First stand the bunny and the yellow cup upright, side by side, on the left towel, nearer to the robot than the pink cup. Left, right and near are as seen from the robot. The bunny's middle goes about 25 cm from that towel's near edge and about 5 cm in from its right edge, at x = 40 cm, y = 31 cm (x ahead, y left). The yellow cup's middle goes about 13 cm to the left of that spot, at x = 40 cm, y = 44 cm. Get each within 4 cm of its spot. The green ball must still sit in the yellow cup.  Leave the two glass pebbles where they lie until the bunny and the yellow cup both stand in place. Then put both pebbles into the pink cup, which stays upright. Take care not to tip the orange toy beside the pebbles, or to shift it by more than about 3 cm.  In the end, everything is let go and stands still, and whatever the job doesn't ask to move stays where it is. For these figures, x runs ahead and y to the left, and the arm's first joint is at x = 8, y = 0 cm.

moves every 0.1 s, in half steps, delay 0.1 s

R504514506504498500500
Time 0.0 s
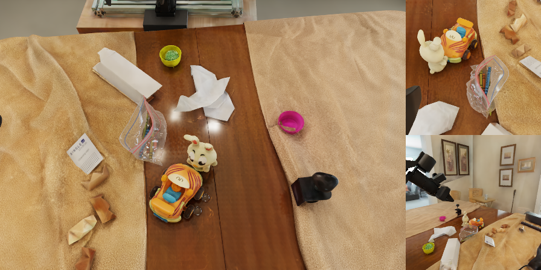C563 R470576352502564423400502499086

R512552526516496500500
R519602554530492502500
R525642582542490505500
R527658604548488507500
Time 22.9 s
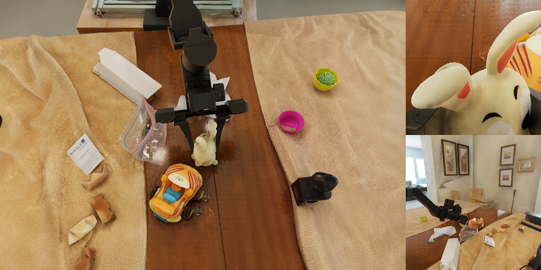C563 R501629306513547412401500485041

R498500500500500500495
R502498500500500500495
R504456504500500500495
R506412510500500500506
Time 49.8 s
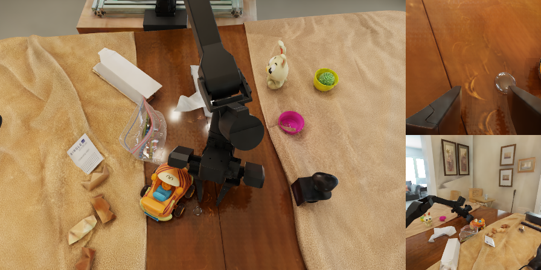C563 R503639282482567428403501526031

hold
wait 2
R500500498500498504483
R496502496502496508483
R492500494502494510500
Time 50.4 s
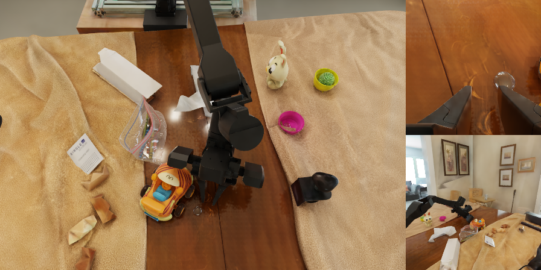C563 R502640282482567428403500525013

R492498494502494510505
R492500494502496508490
R494500494502496508492
R494498494502496508500
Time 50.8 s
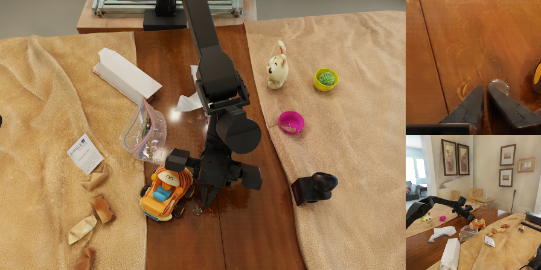C563 R501640281480567428402494521001

R492498494502496508505
R492500494500496508500
R490504494500496508500
R492502494502496508500
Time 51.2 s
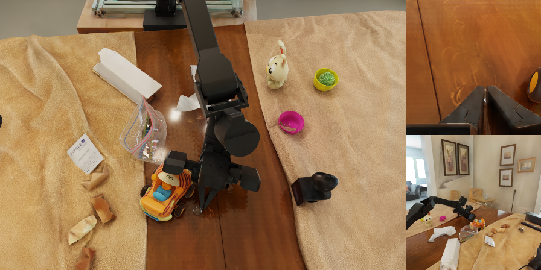C563 R500640280479566428402489518002

R494502494502496506500
R492500494
R492500494
R492500492
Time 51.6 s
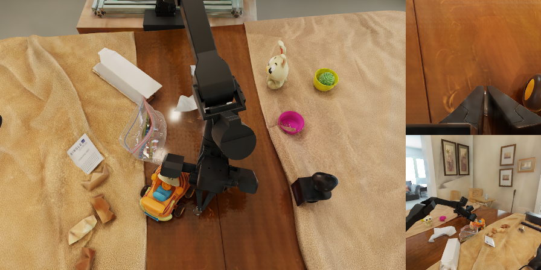C563 R498640278479566428402486516002

R494504494
R498502496
R498502498
R498506498
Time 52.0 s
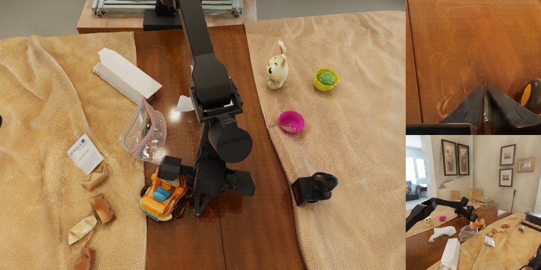C563 R497641277479566428402486516002

R500506498
R500508500
R500506502
R500508500
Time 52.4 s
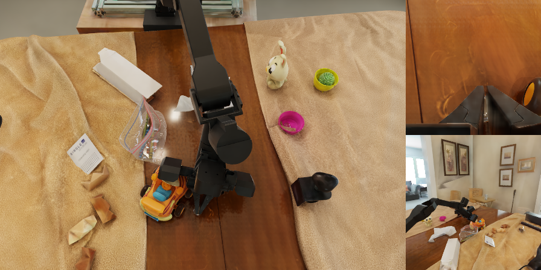C563 R497642277479566428402486516002

R500506500
R500504500
R500506500
R500506500
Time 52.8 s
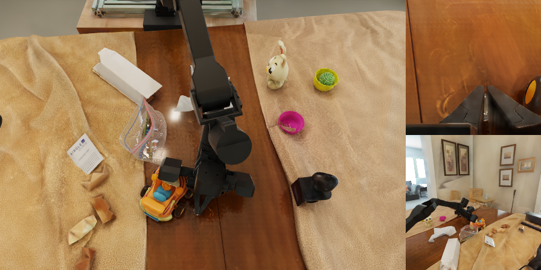C563 R497642277479566428402486516002

R500506500
R502508500
R500508502
R500500500
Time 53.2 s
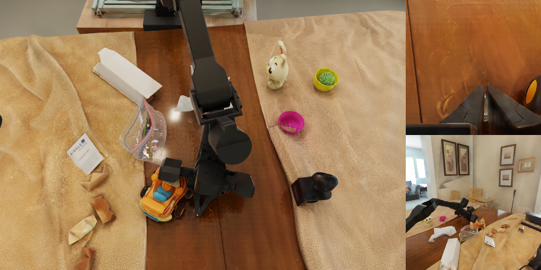C563 R497642277479566428402486516002

hold
hold
hold
hold
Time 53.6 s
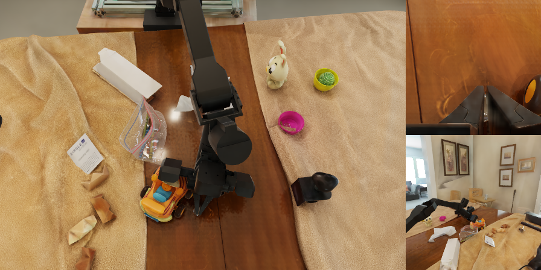C563 R497642277479566428402486515002

R500502500
R500508502
R502506502
R504510504
R508508508500500498500
R512508510
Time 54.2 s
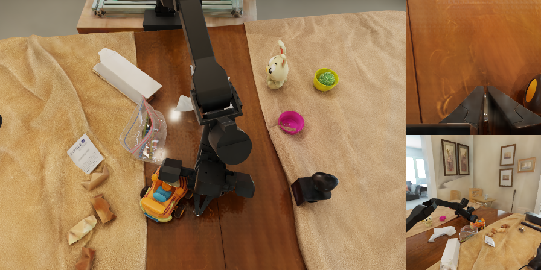C563 R497642277479565427402486516002

R516508510
R516506512
R512506510
R510506508500500498500
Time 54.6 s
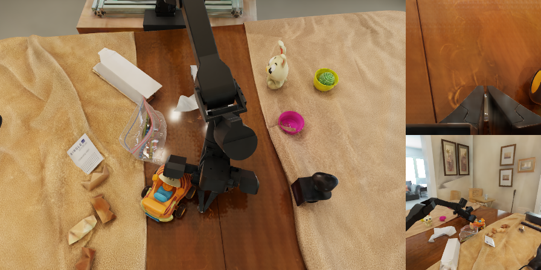C563 R500642279479565427402486516002

R510508508
R510508508
R508508510
R510508510
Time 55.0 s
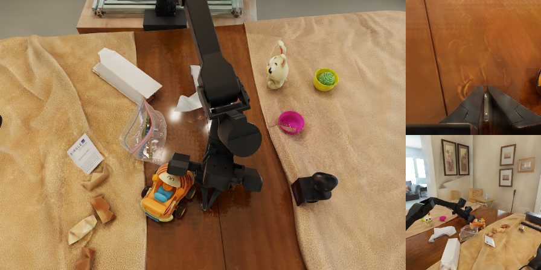C563 R501642280479565427402488517002

R510506508502500498500
R508506506
R502496504500504494506
R500488504498508488506
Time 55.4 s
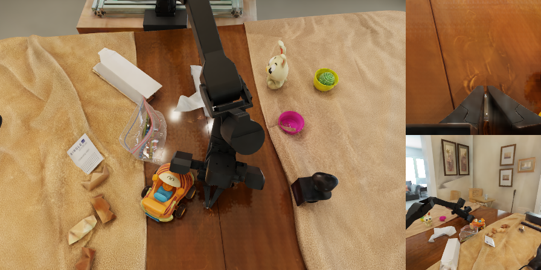C563 R502642281480565427402489517003

R498486504498512482526
R492480502496514478523
R496486502496510486512
R498494502
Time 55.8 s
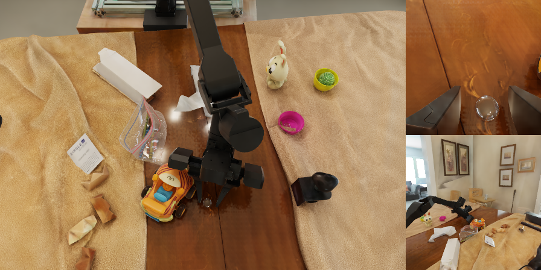C563 R502640282482567428403500525032

hold
hold
hold
hold
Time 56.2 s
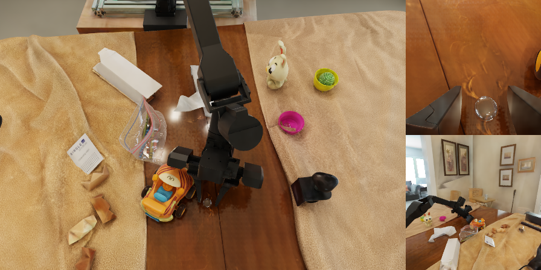C563 R502640282482566428404502526031

R500508500502502500500
R498520500504502500500
R498520500504504498500
R500520500
R500512498
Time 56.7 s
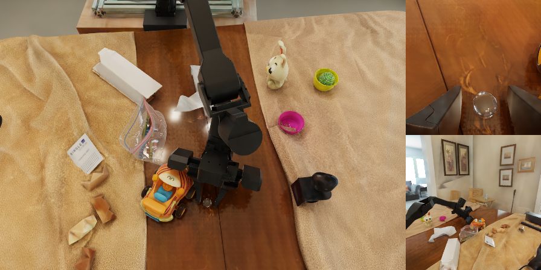C563 R502643282481568429404501528031

R498514498
R500510500
hold
R500504500502500500480
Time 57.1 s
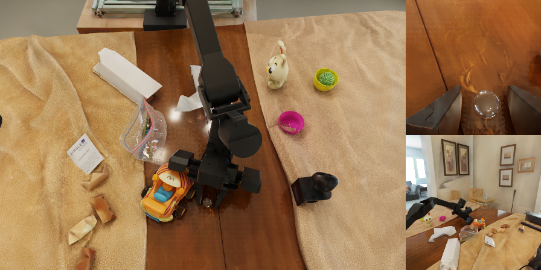C563 R502644282480568429404502528031

R500502500502500500480
R502502502502500500493
hold
hold
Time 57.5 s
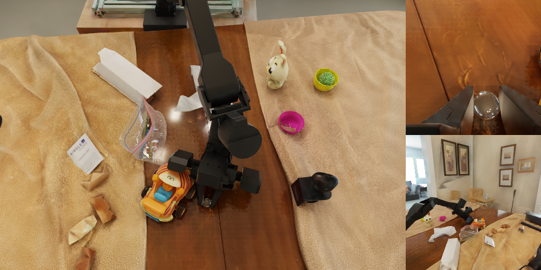C563 R502644282480568430404502529015

hold
R502478506500496500506
R504460510500494500500
R522426526502482500500
R534400536502472500500
R526434526502480502500
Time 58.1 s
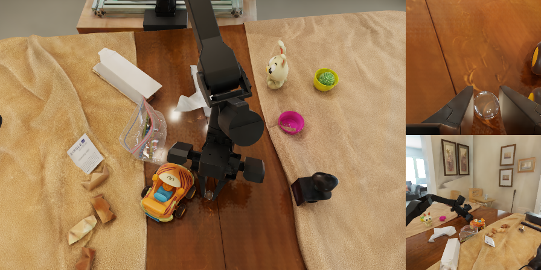C563 R504635285486569430402501521015

R508474508500494502500
hold
R496498498
R500492498
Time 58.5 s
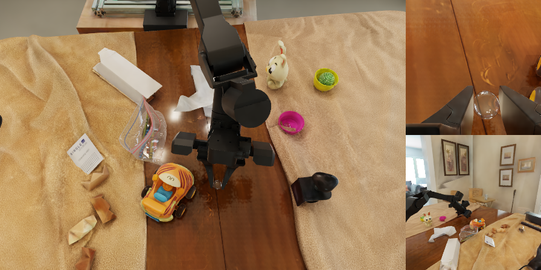C563 R507630287490570429401500514015

R498494498
R498496500
hold
hold
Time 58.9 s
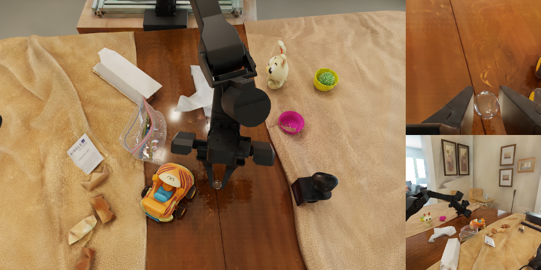C563 R507630287490570429401501514015

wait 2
R516500506502496498500
R558504529512486500500
R607510563524470500500
R643510598532458502500
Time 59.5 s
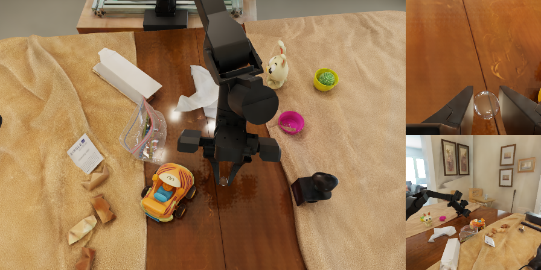C563 R513630291494573432400500509015

R653514622538454504500
R642508636538456506500
R618502637536460506500
R589502617530466506500
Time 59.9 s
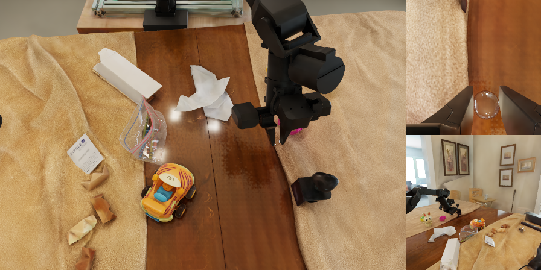C563 R543631316510588454402500478015

R551498575518478504500
R518500530506492500500
R500502506
R496502500
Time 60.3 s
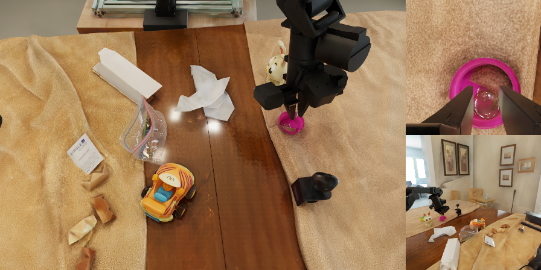C563 R552630329514593465406501466015

hold
hold
hold
R500516498
R502542494
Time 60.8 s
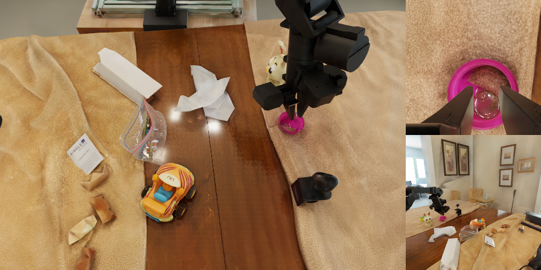C563 R552631329514593465406501466015

R500550494
R500530498
R500506500
hold
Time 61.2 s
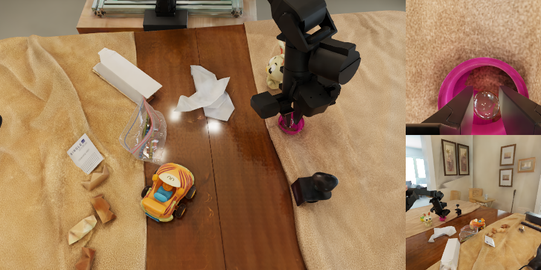C563 R552637328513593465406501467015

hold
hold
R500500500500500500514
R498500498500500500508
hold
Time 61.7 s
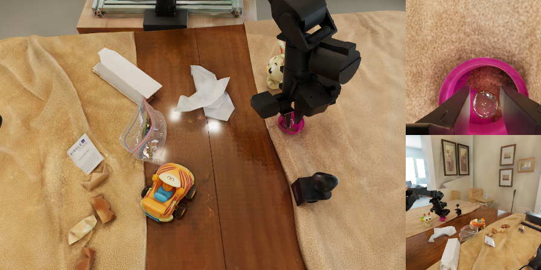C563 R552637328513593465406501467028

R500500500500500500494
hold
hold
hold
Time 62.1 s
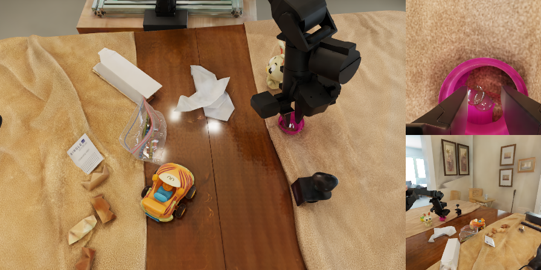C563 R552637328513593465406501466023

hold
R500460500494500498500
R500420502488500496500
R498392500476500492540
R498386500468500488540
R498434500478500492540
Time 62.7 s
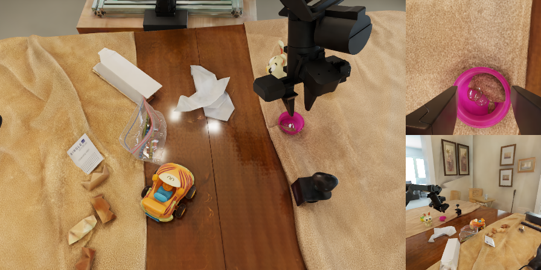C563 R552621328517587455406501466047

R500478500492500498528
R498504500502502502515
R498504500
hold
